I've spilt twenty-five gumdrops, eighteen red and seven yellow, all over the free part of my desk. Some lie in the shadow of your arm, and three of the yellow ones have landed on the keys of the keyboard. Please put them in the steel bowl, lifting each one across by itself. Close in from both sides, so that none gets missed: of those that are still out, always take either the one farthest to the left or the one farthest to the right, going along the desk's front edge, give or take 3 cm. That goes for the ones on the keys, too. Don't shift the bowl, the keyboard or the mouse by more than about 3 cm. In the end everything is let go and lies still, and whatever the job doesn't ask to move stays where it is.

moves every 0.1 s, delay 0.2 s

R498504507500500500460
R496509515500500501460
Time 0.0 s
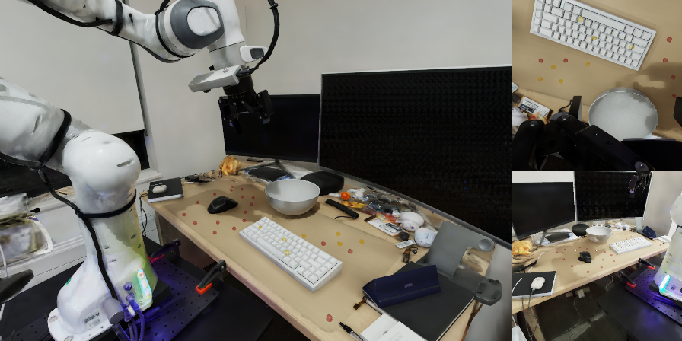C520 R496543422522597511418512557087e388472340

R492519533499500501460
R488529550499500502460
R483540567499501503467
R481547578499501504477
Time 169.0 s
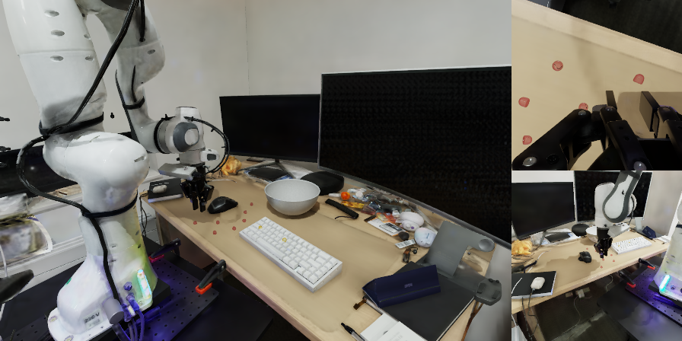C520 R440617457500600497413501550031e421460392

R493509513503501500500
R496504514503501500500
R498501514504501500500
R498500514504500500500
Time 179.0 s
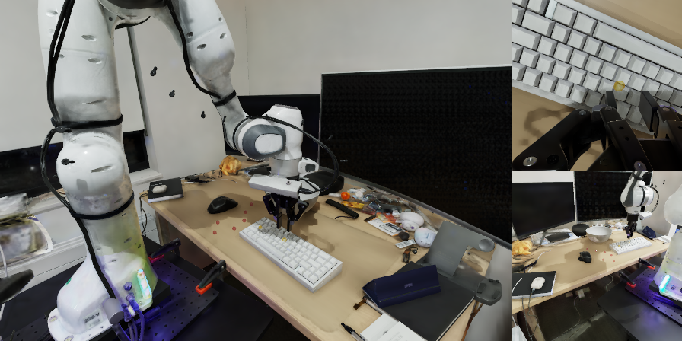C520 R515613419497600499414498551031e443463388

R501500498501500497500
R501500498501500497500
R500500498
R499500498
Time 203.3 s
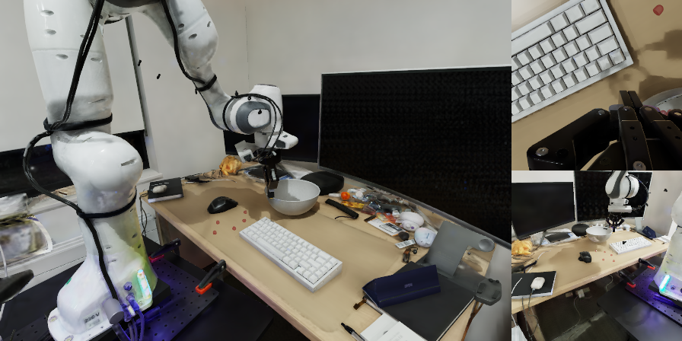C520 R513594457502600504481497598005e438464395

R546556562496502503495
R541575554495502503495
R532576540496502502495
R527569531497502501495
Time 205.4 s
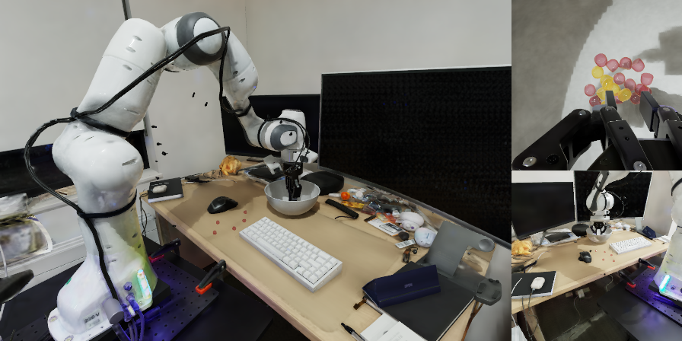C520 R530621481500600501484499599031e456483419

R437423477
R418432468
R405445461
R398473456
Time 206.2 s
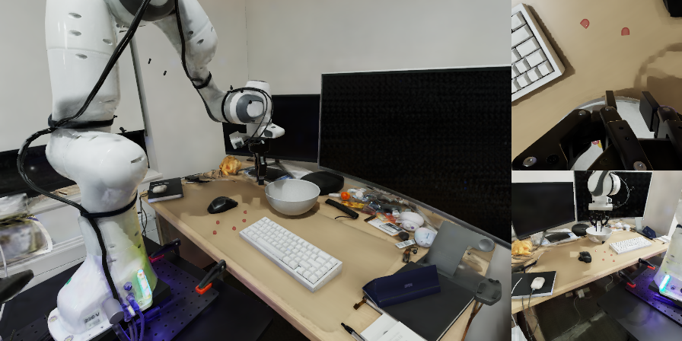C520 R492599473498600500484500599031e435464400

R425545468
R439540473
R449535478
R464526484
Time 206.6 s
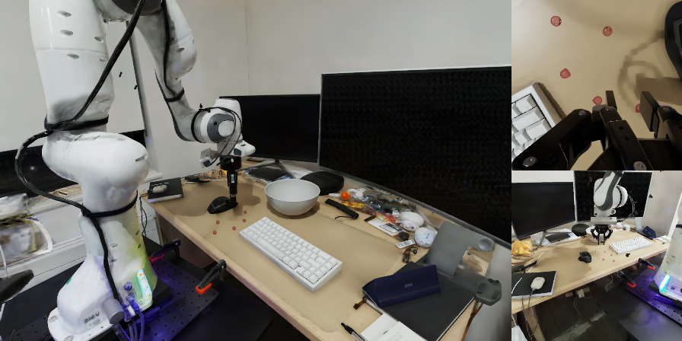C520 R467614464498600500484500599031e430462398

R473520488
R484511492
R491505495
R495501497
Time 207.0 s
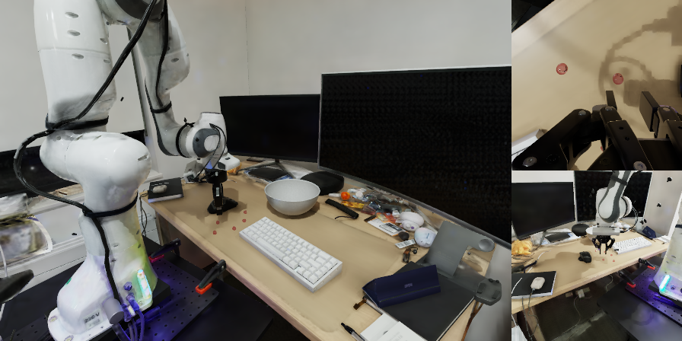C520 R460620461499600500485500599031e430463400

R496500497
R496500497
R496500497
R496500497
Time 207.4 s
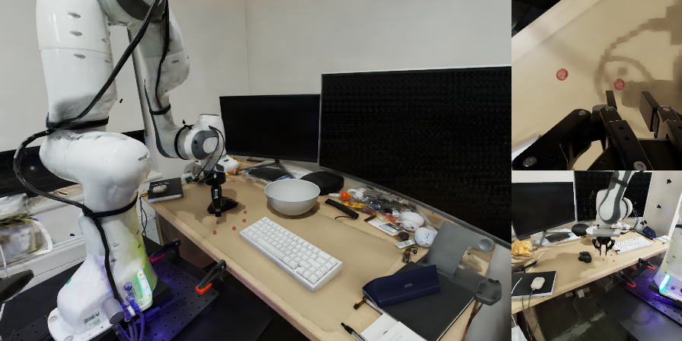C520 R460621461499600500485500599031e430463401

R497499497
R499498498
R500498498
R502497499
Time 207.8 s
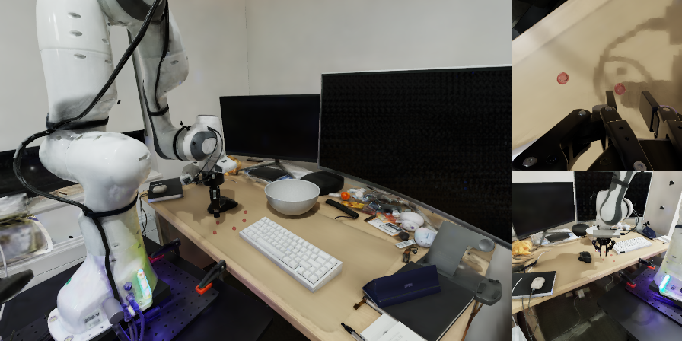C520 R458621461500600500483500599031e430463401

R502497499
R501497499
R500498499
hold
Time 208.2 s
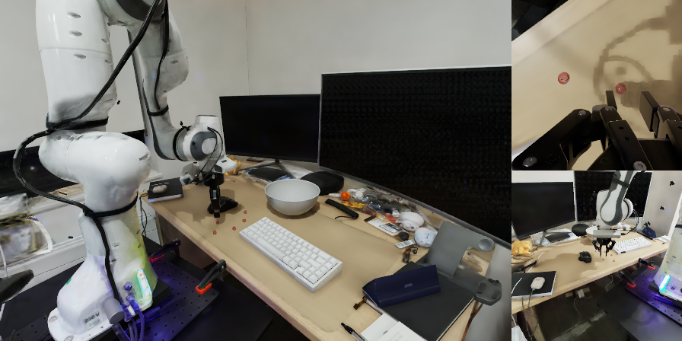C520 R459621460500600500484500599031e430463401

hold
hold
hold
hold
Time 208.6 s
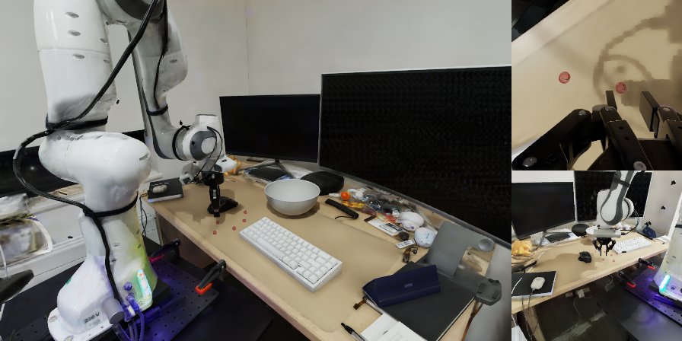C520 R459621460500600501484499599031e430463401

R501505501
R501509502
R501517503
R502524503
R502527503
R502528503
R501524503
R502519503
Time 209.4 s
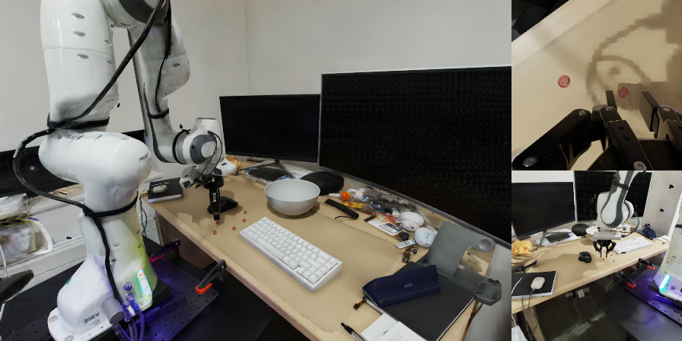C520 R458625459500600501483499599031e431464404

R502514504
R503510505
R503508506
R503507506
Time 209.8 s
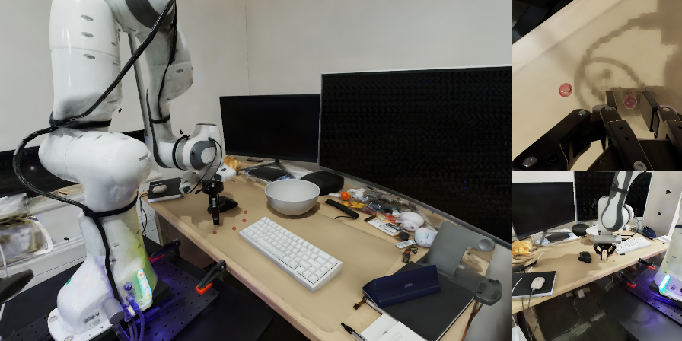C520 R458628459500600500483500599031e433466407

R503507506
R503506505
R502505504
R502504503
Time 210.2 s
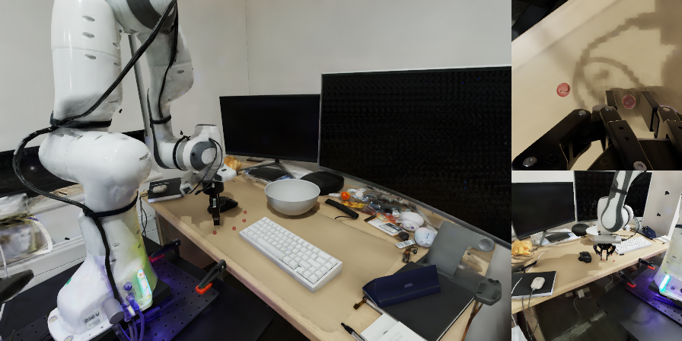C520 R458629459500600500483499599031e433467408

R501502501500500500469
R500500500500500500469
R500500499500500500473
R499500498499500500483
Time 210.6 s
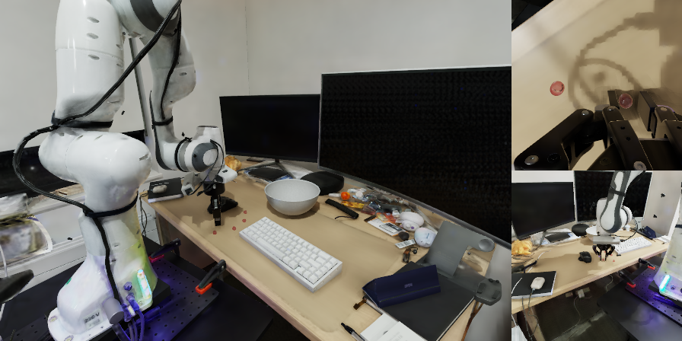C520 R459630461500600501483499599012e434468410

R499500498499500500492
R499500498499500500495
R499500498499500500495
R499500498499500500495
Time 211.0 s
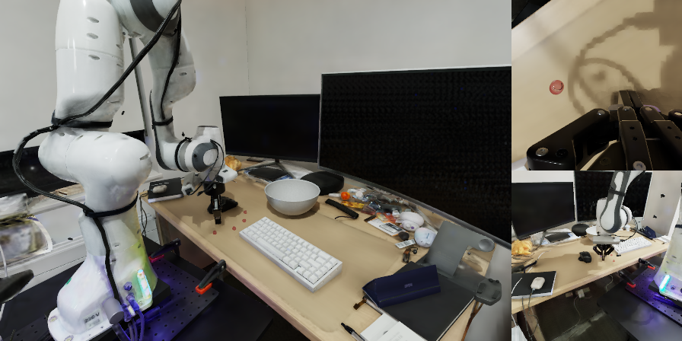C520 R459630461500600500483500599005e434468410

R499500498
R499500498
R499500498
R499500498
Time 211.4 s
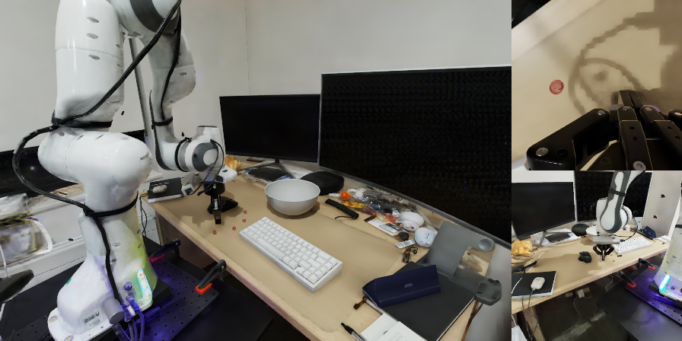C520 R459630461501600500483500599005e434468410

R499500498
R499500498
R499500498
R499500498
R499500498
R500492499
R501484499
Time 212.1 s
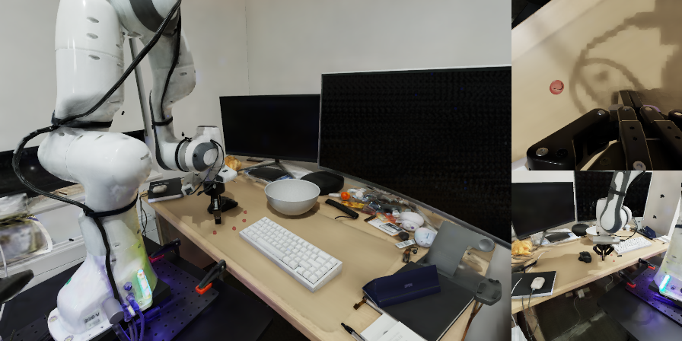C520 R459630461500600500483500599005e434467410

R510466502
R519448507
R538431514503500499495
R552421518504499499495
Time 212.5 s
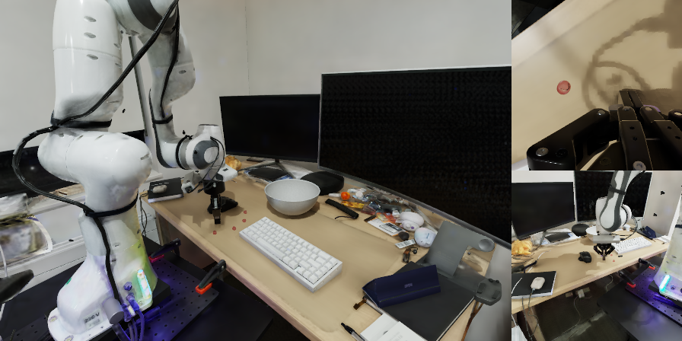C520 R460626460499600497484503599005e432466406

R566423519504498499495
R575429520504498499495
R582444522503498500495
R586458525503498500495
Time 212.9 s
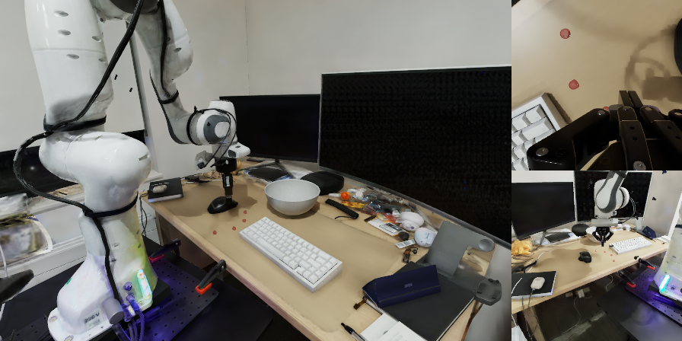C520 R476606464500600498485502599005e430462396

R590479528502498500495
R592497532502498501495
R590523534501498501495
R587542535501497502495
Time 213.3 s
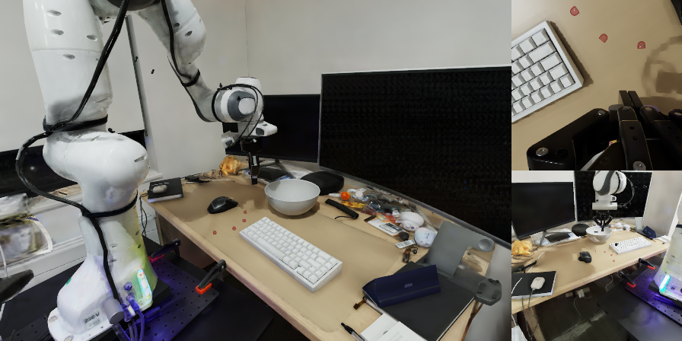C520 R503594470502600499486501599005e436465399

R577557532501497502495
R567565530502497502495
R554562527503498501495
R544556526504498500495
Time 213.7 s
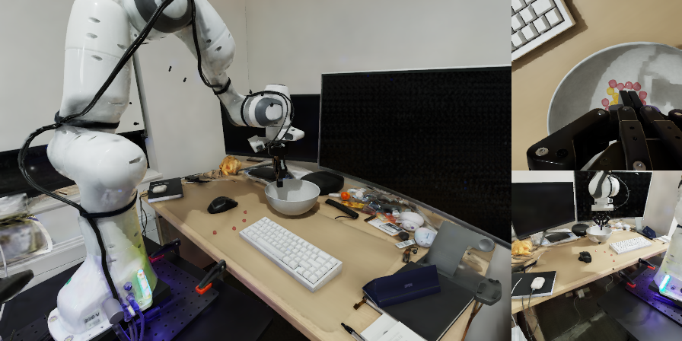C520 R521606474500600497485503599005e447473411

R533542524505498500495
R525530522506498500495
R518516519506498499495
R514507516506498499495
